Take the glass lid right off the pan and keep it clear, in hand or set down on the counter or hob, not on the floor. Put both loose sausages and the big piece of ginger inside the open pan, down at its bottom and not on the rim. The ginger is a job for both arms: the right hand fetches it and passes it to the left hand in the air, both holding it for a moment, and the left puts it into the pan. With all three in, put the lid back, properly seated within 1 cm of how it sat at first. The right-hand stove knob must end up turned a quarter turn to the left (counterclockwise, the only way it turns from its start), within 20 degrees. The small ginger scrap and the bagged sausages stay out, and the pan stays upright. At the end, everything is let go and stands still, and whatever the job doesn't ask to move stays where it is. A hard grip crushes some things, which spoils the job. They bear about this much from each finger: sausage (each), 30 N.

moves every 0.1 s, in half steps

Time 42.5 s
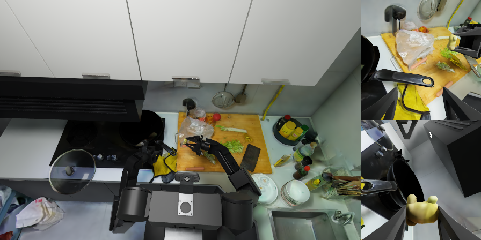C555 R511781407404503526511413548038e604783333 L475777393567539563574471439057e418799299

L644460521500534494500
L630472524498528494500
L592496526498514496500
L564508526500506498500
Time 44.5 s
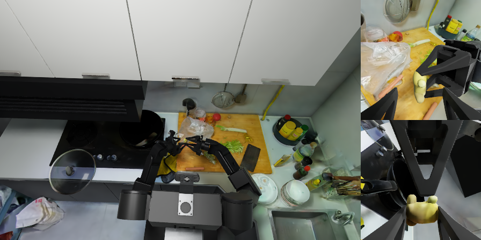C555 R511781407404503526511413548038e604783333 L510779406577537552563469429057e438802323

L538526526
L517514513498500500494
L504508502498500500494
L498502498500500500488
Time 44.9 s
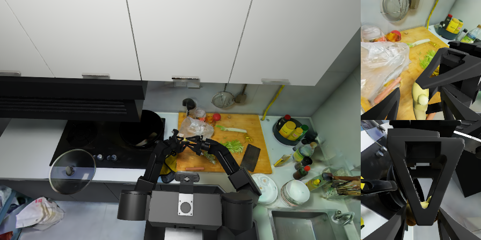C555 R511781407404503526511413548038e604783333 L513781409577537551562468429049e441802326

L498502498500500500488
L498502500500500500488
L498502500498500500488
L498502500498500500488
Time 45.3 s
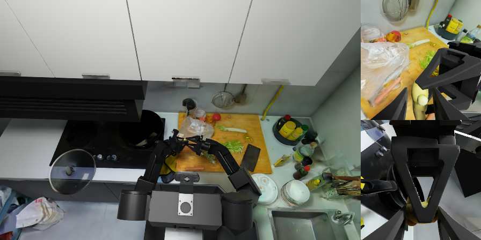C555 R511781407404503526511413548038e604783333 L514781409578537551562468429029e441802326

L498502500500500500488
L498502500500500500488
L498502500498500500488
L500502498500500500489
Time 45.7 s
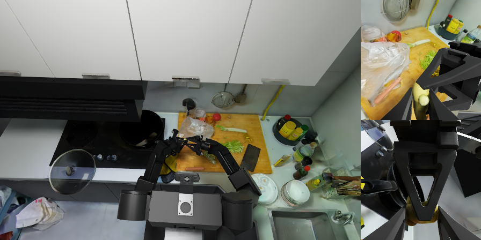C555 R511781407404503526510413549038e604783333 L513781409577537551562468429019e441802326

L500500500500500500494
L500500498500500500494
L498500500500500500494
L500500498500500500504
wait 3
R500500500500500500528
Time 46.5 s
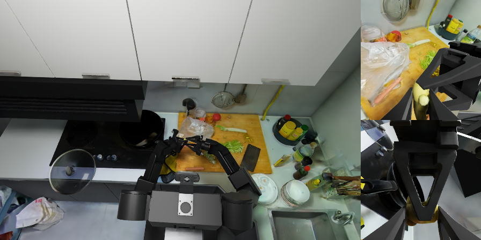C555 R511781407404503526510413549039e604783333 L513781409577537551563468429019e441802326

R500500500500500500528
R500500500500500502524
R500500500500500502505
hold
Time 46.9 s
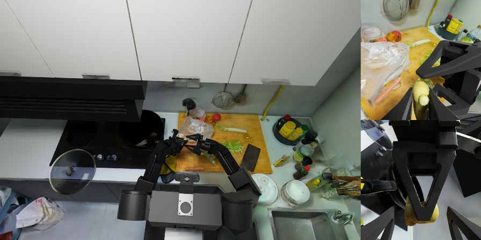C555 R511781407404503526511413548063e604783333 L513781409577537551563468429019e440802325

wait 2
R526502492 L477490487
R551502485 L454480473
R591504478492508497500 L431482480502496504500
R627506472488514495500 L416498497500490508500
